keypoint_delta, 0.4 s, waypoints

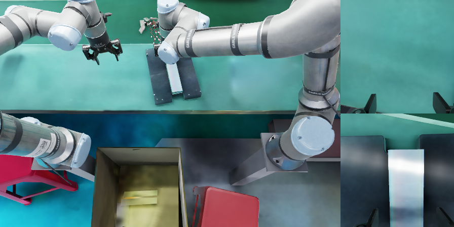R -16 844 679, 1 100 3, 99 -2 17, 78. L -274 738 582, 0 100 0, 97 0 23, 77. Camera 909, -2 91 42, 100 2 0

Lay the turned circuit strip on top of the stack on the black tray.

R536430500503500499494501498 L500500500505500501496500499
